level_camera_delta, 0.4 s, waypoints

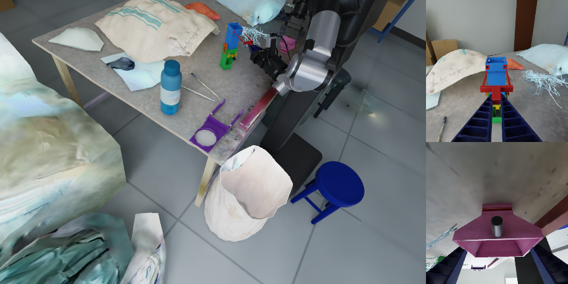R 632 803 1416, -16 87 -47, 95 0 -33, 92. L 292 629 1029, -49 1 87, 87 0 49, 14. Camera 868, 14 81 57, 99 -17 0

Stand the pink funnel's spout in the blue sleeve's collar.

R501471500500500500459 L500500500500500500486
